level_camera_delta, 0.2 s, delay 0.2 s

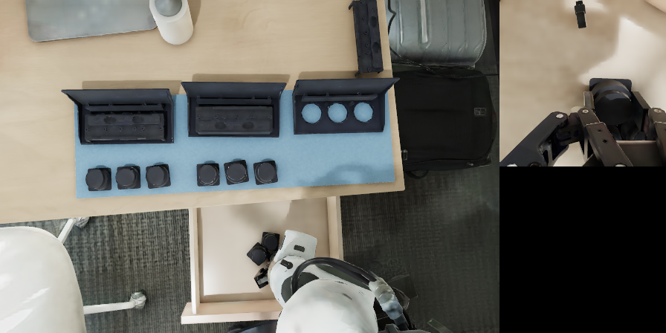R 111 1004 -156, 0 100 0, -87 0 -49, 41. Camera 793, 4 100 7, 100 -4 0

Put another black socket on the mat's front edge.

R500459499500500500460
